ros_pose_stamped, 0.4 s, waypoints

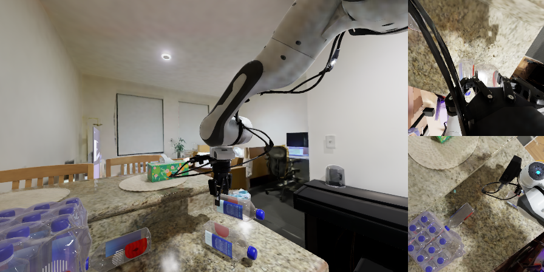R 474 -112 120, 0 3 -100, 12 -99 -3, 52. Camera 113 328 363, 72 -70 2, -70 -72 -2
pose: {position: {x: 0.4735, y: -0.1123, z: 0.1196}, orientation: {x: -0.998, y: -0.062, z: -0.002, w: 0.013}}
gripper: {position: 0.0524}

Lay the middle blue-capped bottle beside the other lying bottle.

pose: {position: {x: 0.4738, y: -0.1183, z: 0.0486}, orientation: {x: -0.999, y: -0.043, z: 0.000, w: 0.001}}
gripper: {position: 0.0359}
